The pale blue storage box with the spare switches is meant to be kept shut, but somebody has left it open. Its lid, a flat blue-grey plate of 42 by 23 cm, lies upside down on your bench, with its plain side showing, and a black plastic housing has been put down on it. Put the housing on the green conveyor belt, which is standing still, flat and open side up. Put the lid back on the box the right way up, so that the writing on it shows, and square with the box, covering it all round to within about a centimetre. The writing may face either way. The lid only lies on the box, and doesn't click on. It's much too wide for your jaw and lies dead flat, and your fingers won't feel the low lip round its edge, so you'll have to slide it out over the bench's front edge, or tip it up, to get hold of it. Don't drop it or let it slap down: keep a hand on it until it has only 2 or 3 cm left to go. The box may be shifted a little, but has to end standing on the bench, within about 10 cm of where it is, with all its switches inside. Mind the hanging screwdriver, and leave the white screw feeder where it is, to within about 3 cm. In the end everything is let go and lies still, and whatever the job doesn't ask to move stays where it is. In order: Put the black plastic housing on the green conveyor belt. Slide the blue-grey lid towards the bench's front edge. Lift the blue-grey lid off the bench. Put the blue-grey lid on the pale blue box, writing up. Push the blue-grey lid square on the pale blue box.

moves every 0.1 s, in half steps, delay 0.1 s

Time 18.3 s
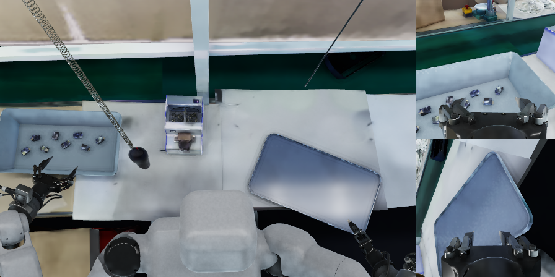C576 R621899270472562573545576453045e613767221 L389878320528562574594500465088e397838179

R487522440517510517500
R488522446513510516500
R493528452514508517500e514570442
R494532454519508521500e509590422
R500526469513506513500
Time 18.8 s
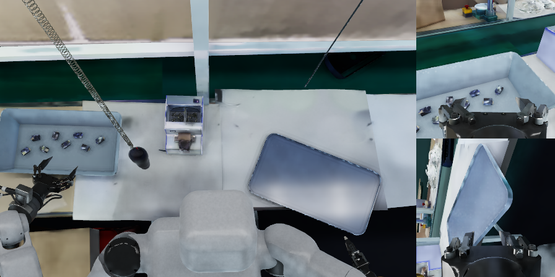C576 R618903258469546583528588462045e619783211 L389878320528562574594500465088e397838179

R510530490514504514500
R513532500520502519500e502596444
R514530501515500513500e484578438
R520520504511502506500
R518514510509502508500
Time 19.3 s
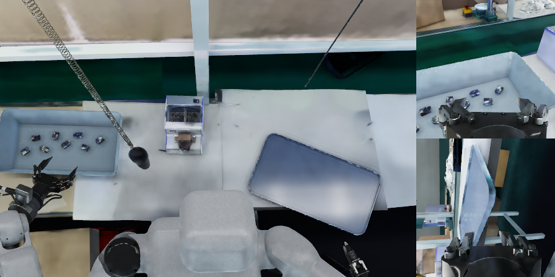C576 R620910256467528590514596475045e619803197 L389878320528562574594500465088e397838179

R514514511508500506500e484546466
R512512507506500505500e475542458
R515508507506502502500
R511506506505500504500
R507508504505498504500e482532478
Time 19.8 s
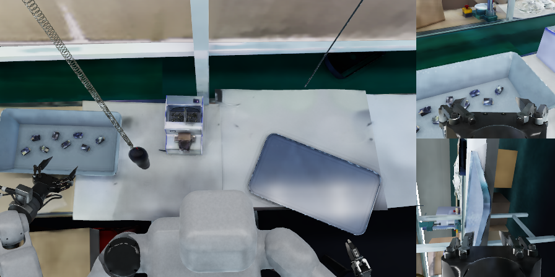C576 R622912258465521591509598481045e616813191 L389878320528562574594500465088e397838179

R509508505505500504500e476536470
R512506507
R507504504
Re486514486
Re486512486
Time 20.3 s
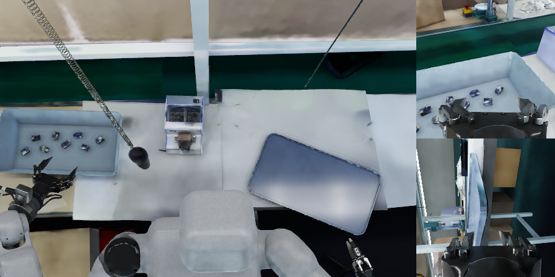C576 R623914259465519592507598483045e613818187 L389878320528562574594500465088e397838179

hold
hold
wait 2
R492500522507500504500
R484500541513500506500
R479498550515500507500
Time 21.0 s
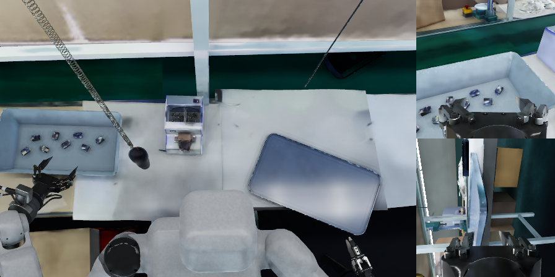C576 R623914262465516592506599486045e611821185 L389878320528562574594500465088e397838179

R481498549513500506500
R482498544512500505500e489536491
R483498543510500503500e486536491
R484496541510500503500
R484494541510500503500
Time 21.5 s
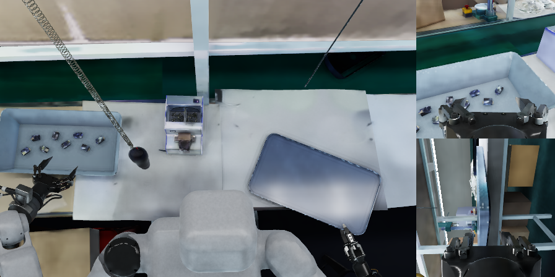C576 R619914273465505593502600496045e610829185 L389878320528562574594500465088e397838179

R488498524506500502460
R495498509503500503460
R500500500502500501467
R500500500500500500486
R500498500500500500493
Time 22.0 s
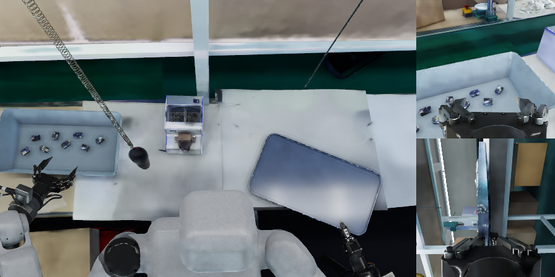C576 R617914277465501594501600500008e610832185 L389878320528562574594500465088e397838179

R500498500500500500493
R500498500500500500493
R500482500
R500464500
R499454502
R499454502
R499472502
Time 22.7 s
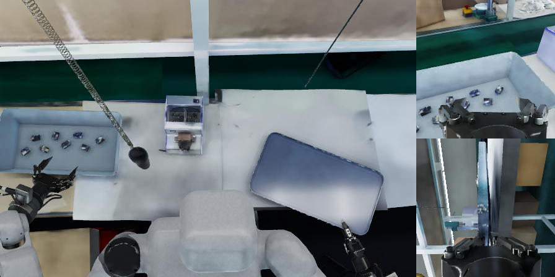C576 R617907277464501593501600499008e610827184 L389878320528562574594500465088e397838179

R499490502e491498492
R500496500e492504494
R500496500
R500496503
R499496502
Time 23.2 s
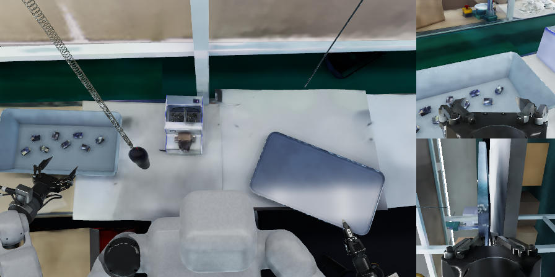C576 R617905277464501593501600499008e609825183 L389878320528562574594500465088e397838179

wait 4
R489496504 L504500495501500496460
R478494505500498500493 L509500489502500491460
R472492506 L510500488503498490468e513466485
R472492506498496499493 L510498488503498490487e510454485
R471492504 L510506482499500492500
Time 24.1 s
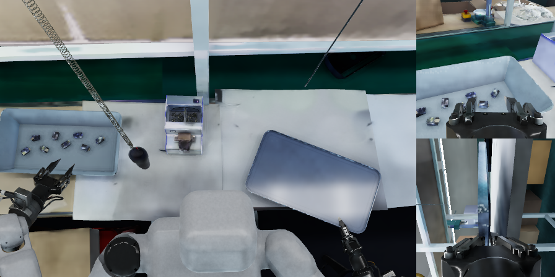C576 R613903278464501593501600499008e608823182 L391878319531558575593495465047e399835177

R472494506 L510502485501500493500
R471494504500496500493 L510502485502498491500
R475494505 L509500489502498491500e508468491
R476492504 L510500490502500491500e506462492
R473492501500496500493 L510504485499500492500
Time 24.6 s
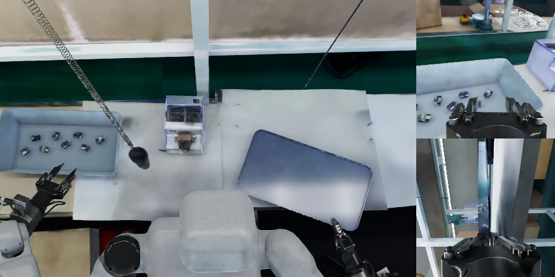C576 R606902280461501592501600500008e607821181 L394877315535554577593489465045e402830174

R472490500 L510500485500498490500
R472490500500496500493 L509500486503498490500
R470490499501494498493 L510498488503498490500e513486490
R472492500 L510498488503498490500e512484492
R473490501500496500493 L510502485502500491500
